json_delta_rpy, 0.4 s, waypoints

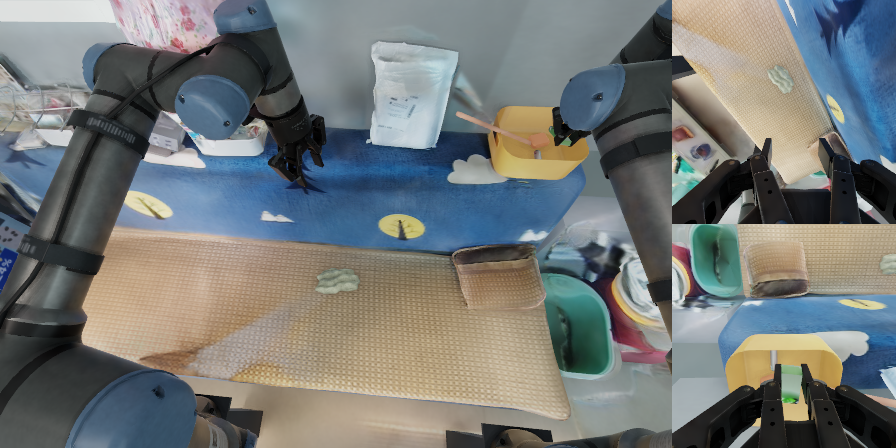R 625 -420 952, 15 0 -99, 1 100 0, 22. L 497 114 965, -6 -18 -98, 87 -49 4, 52. Camera 79 -2 1510, 48 8 -87, 9 -99 -5

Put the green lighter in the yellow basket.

{"right": {"position": {"x": 52.3, "y": -1.7, "z": -125.6}, "rotation": {"roll": -0.1, "pitch": 0.3, "yaw": 0.0}, "grip": 0.00}, "left": {"position": {"x": -0.1, "y": 0.0, "z": -0.1}, "rotation": {"roll": -0.1, "pitch": -0.1, "yaw": -0.1}}}
